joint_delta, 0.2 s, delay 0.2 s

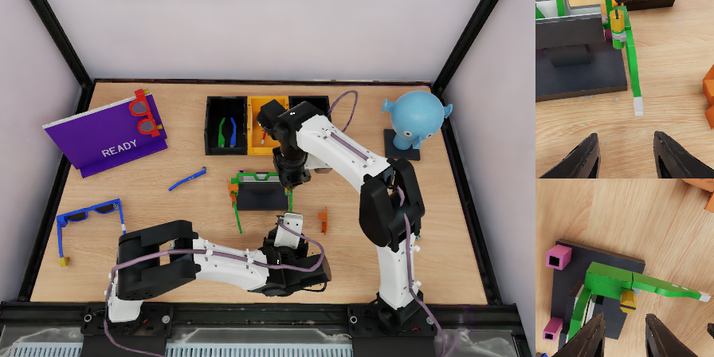R joints 37 116 101 -74 0 110, 313 -69 121, 1 0 -100, -96 -29 -2, 27. L joints -80 112 62 -16 -54 -60, 202 -63 71, 85 -10 -53, -13 -99 -2, 36. Camera -164 -6 964, 50 -1 -87, 0 -100 1

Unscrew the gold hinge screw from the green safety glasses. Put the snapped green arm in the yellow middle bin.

R502500501493499502499 L502498511488488497499
